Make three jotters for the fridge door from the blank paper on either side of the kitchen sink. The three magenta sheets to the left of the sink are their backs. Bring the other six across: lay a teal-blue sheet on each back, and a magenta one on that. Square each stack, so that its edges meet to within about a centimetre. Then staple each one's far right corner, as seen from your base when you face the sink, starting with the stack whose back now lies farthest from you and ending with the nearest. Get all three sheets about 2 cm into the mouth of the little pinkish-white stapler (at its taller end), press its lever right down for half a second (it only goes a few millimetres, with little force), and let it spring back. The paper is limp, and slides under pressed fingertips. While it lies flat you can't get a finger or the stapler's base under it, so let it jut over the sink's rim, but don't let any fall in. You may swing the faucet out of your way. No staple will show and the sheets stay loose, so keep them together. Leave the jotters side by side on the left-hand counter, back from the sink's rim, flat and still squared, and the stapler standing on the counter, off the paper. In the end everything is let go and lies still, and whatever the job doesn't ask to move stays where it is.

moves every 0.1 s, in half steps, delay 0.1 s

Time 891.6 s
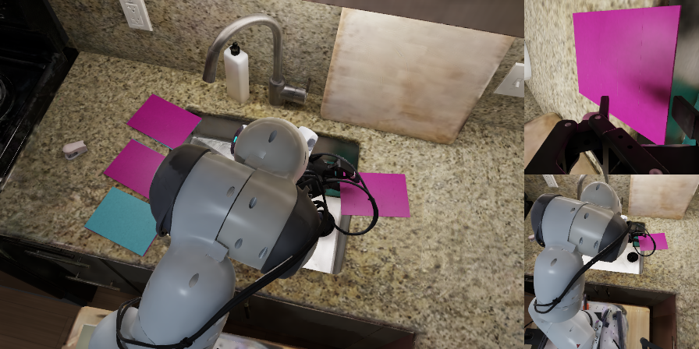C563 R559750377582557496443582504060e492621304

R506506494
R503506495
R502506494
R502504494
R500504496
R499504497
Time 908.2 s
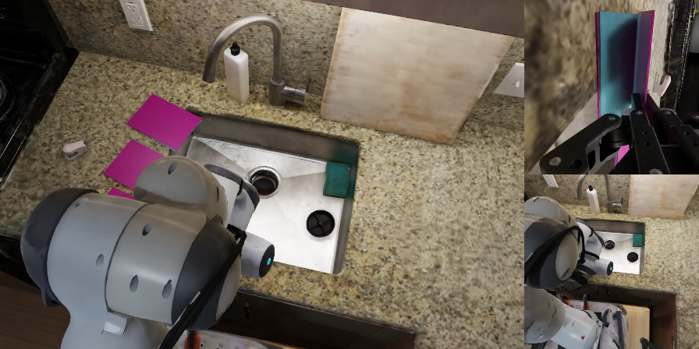C563 R432743349419542540462409518002e468603284

hold
hold
R500500500500500500514
R500500500500500500514
R500500500500500500512
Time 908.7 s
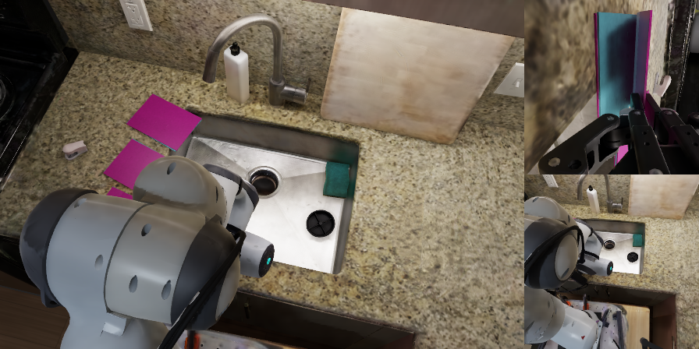C563 R431743349419542540462409519008e468603284

hold
hold
hold
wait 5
R517500492
R534500484
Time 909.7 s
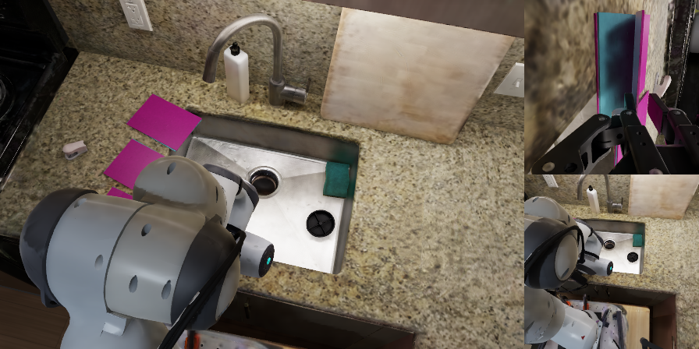C563 R431743348419542540462409519016e468603284

R559486481497502493500
R582470483495504485500
R597446488489504472540
R604424493486504463540
R594412498483502456540
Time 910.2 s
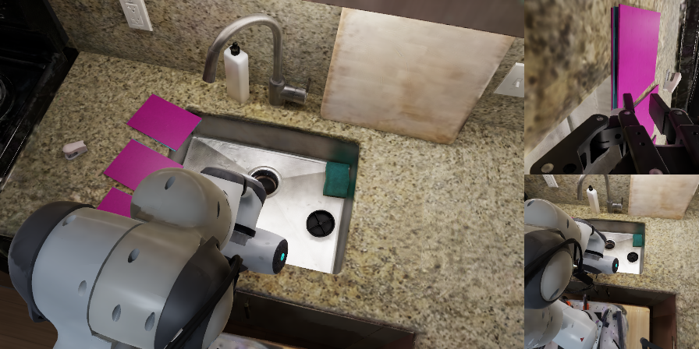C563 R442741346422551536454414523023e465601276

R582410497482504453533
R554436494488504466524
R526464488494504480516
R511490483496502491507
R505508482
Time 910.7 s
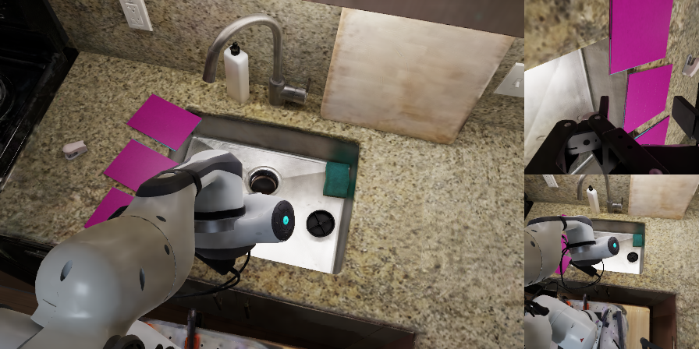C563 R454728348437570533436429529060e450599253

R504512486
R504512490
R503508495
R504504498
hold
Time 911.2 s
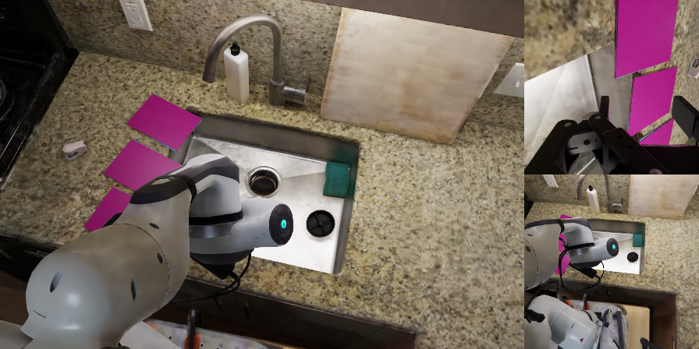C563 R454729346438571532436430531060e449600251

hold
hold
R498498503
R497498505
R498496506
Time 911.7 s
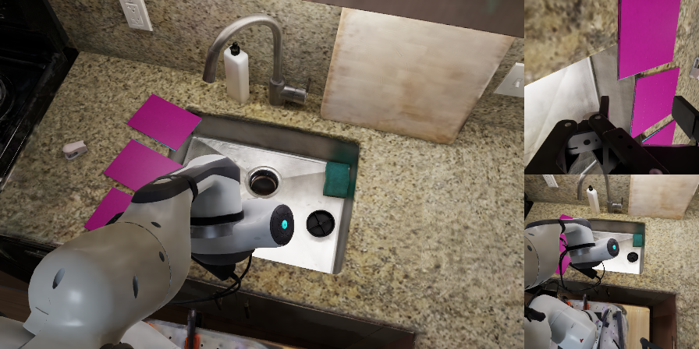C563 R455729345438572532436430531060e449599252

R498496506
R498496503
hold
hold
hold
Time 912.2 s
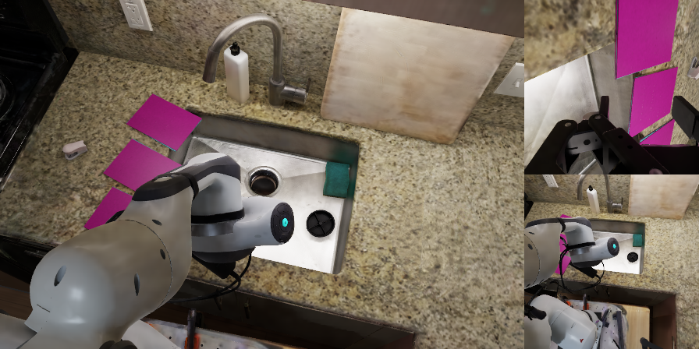C563 R454729346437571532436430531060e449599253

hold
Re503500502
R497500501497500501500e504500505
R493500503494498501500e507498507
R487498506489496502500e511498512
R481498512485496502500e518498516
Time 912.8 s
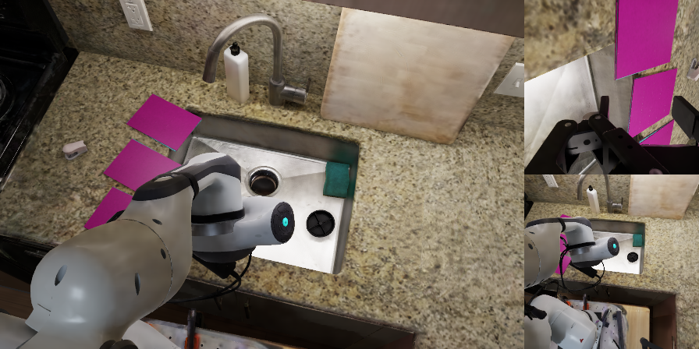C563 R454729346437571531436430530060e449599253

R475496517480496502500e520496520
R468496520476496501500e524496525
R463496521471494501500e527496529
R461496525468494499500e528496534
R459498528465496495500e531498541
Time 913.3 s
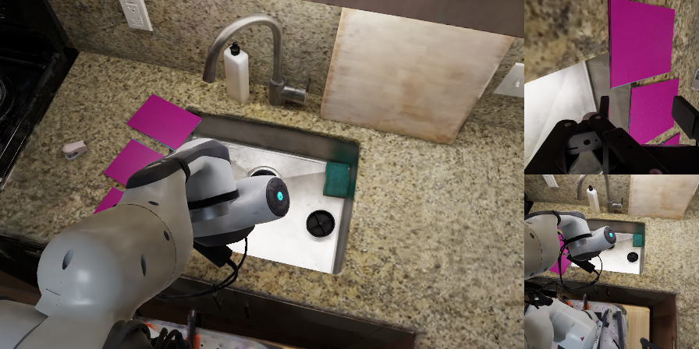C563 R450728348436574519434433535060e452599256

R457500530464496494500e530498545
R456502532461496490500e532500551
R457504534462498485500e530502557
R457504539461500483500e527504562
R456506543462500478500e521506568
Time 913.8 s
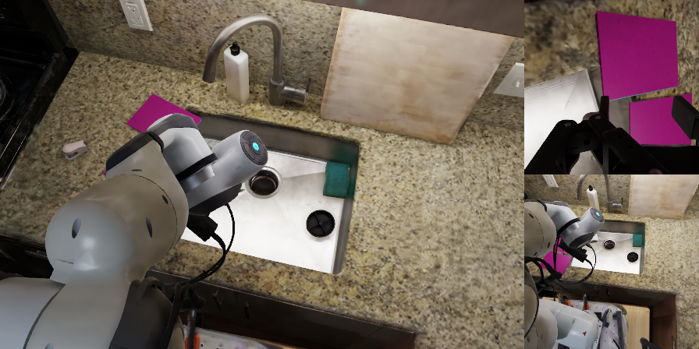C563 R443728352440580499428447545060e456599264

R456510548462502474500e518508573
R455512549464504470500e513512577
R452514553468506465500e506514580
R450516556471506463500e499518580
R447516561476508459500e492520580
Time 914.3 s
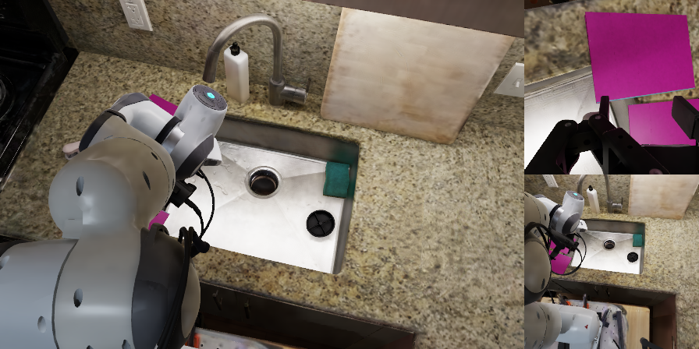C563 R436729359456588481420472553060e458600274

R442518565480510457500e484524582
R437518566486512455500e476526579
R433518569489514453500e467530578
R433520571495514452500e461532577
R431520575502516452500e454534573
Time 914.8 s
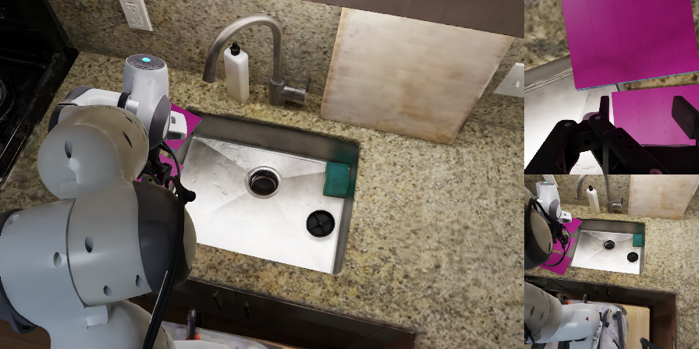C563 R427732369482595474418500557060e455604287

R429518576507518452500e449538569
R423518577513518454500e443540563
R419516576518518457500e439540559
R415514574521518459500e436542552
R412512572526518462500e432544547
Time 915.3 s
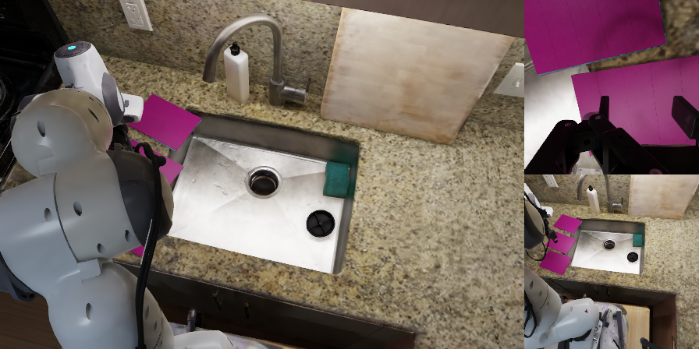C563 R415735382508598482426518565060e447610297

R408510570529518466500e429544541
R404508565532516468500e429544533
R403506559533516471500e428544528
R402504554534514476500e429542522
R402502549534514479500e433542517
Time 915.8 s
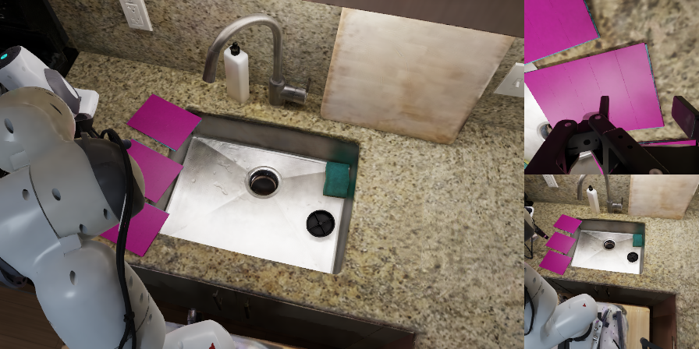C563 R400736394527596499436519574060e437616303

R406500544534512484500e435540513
R409498539533512485500e440538509
R415498534531510489500e443534504
R421498528529508492500e448532503
R428498523525506494500e453528499
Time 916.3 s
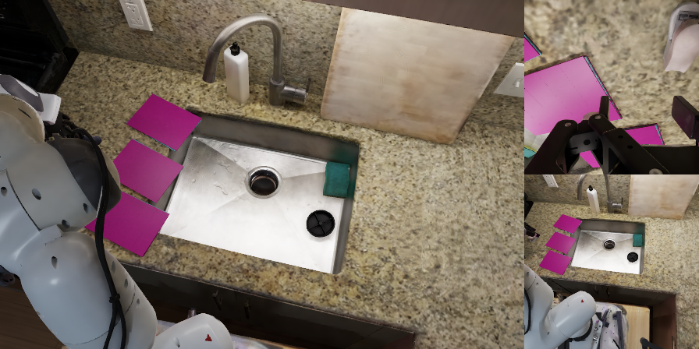C563 R387736401536592514442510580060e428622306

R437498517522506495500e459524498
R448496512518504497500e466520497
R458498507514504497500e474514496
R470498502508502498500e480510494
R478498498
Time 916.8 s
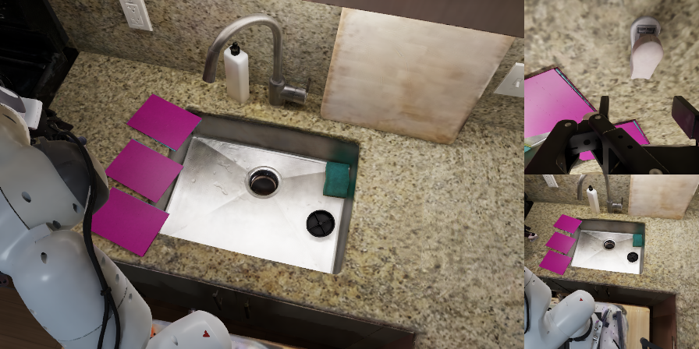C563 R378736404539589524444502583060e423625306

R481500497
R480500494
R479500492
R481500493
R487500494
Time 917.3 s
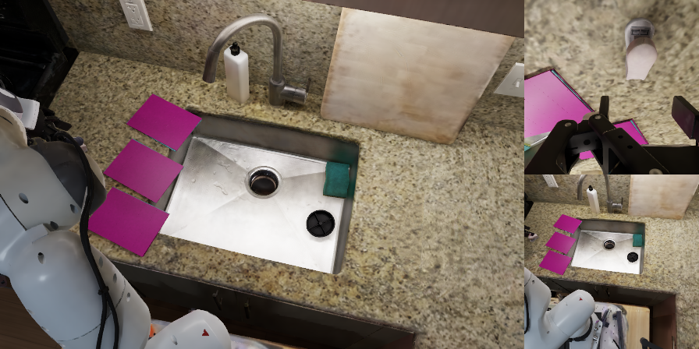C563 R376736405539588526444501583060e422626306

R495500497
hold
R503500502
hold
hold
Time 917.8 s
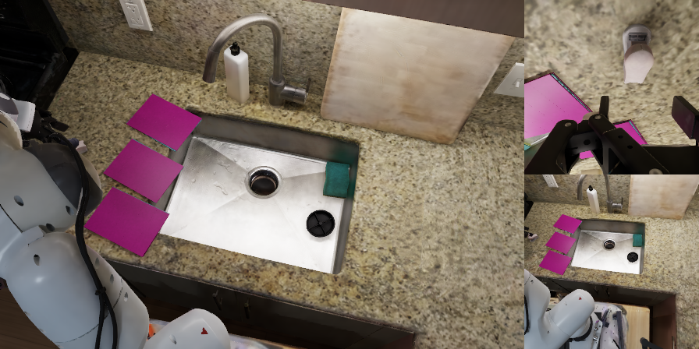C563 R375736404540588526444500583060e421626306

hold
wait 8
R498520499
R499536502499498502500
R499536502
R497540505
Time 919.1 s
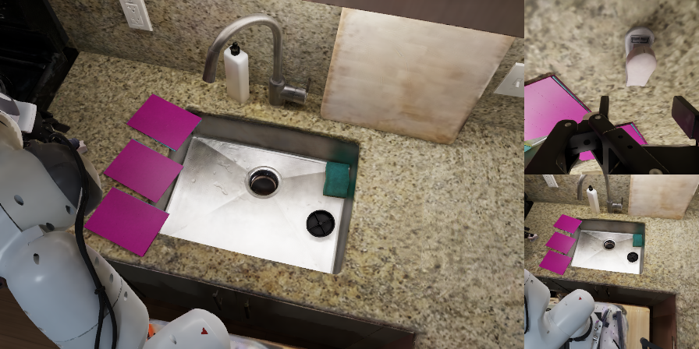C563 R376737404540588526445501583060e421626306

R496536507
R497534508
R496524510
R496520510
R496518510
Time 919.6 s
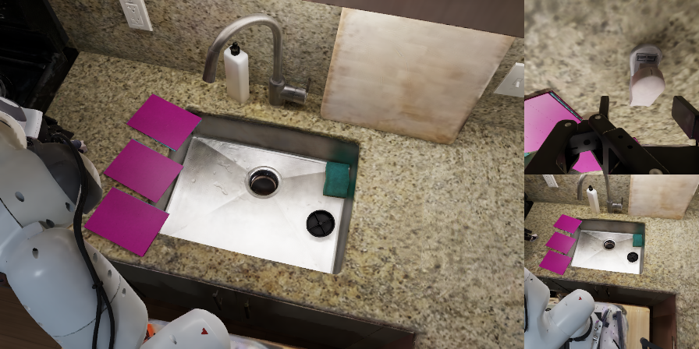C563 R376744403540588524444503583060e419629308

R496518510
R498520511
R498522511
R498518511
R500512512506498502500
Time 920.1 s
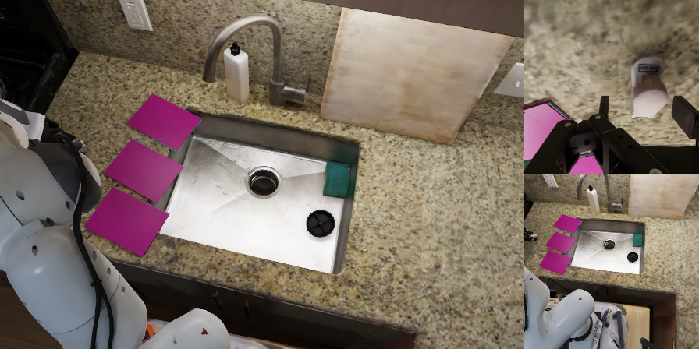C563 R375747403540589524444503583060e419630309

R499504513506498502500
R499500513506498502500
R499498513506498502500
R500500512506498502500
R502500511
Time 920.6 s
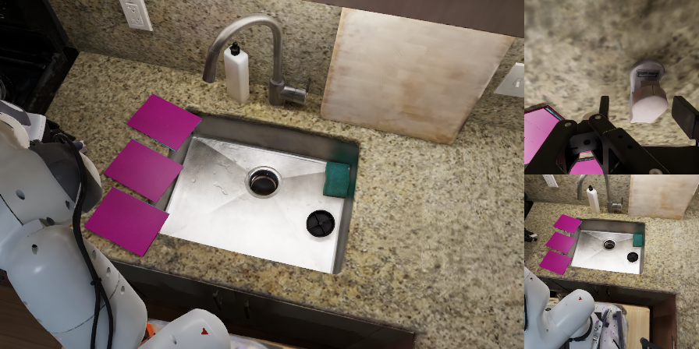C563 R375748403539589524444502583060e419631309

R505500508
R505502503
hold
hold
R502500497
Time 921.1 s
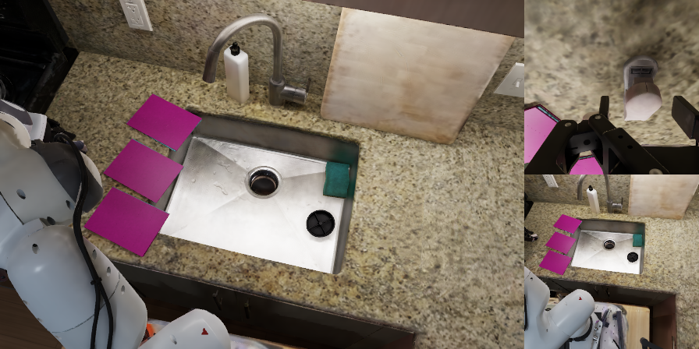C563 R375748405538588527443500582060e419631309

R502498497
R502498497
R501498498
R501496498
R499496497
R499496497
R499496497
R499496497
R499496497
R499496497
R499496497
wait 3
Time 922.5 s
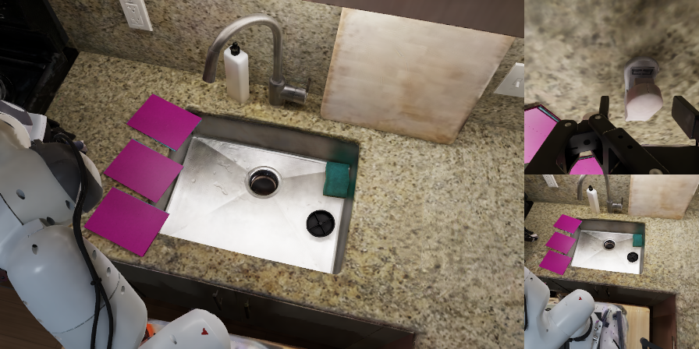C563 R375748405538588527443500582060e419631309

hold
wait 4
R500500500500500500460
R500500500500500500460
R500500500500500500460
R500500500500500500460
